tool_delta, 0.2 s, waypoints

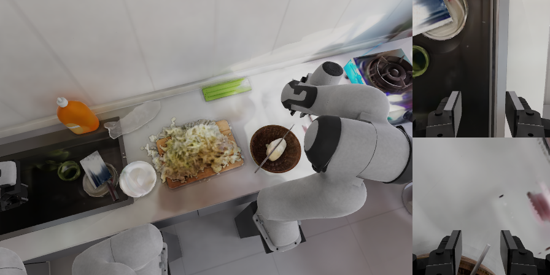R 405 1037 539, -3 100 2, 97 3 -25, 32. L -595 852 155, 0 100 0, 28 0 -96, 36. Camera 1372, 0 93 38, 100 0 0

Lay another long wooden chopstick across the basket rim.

R558518520497498478501 L500501500500501500501
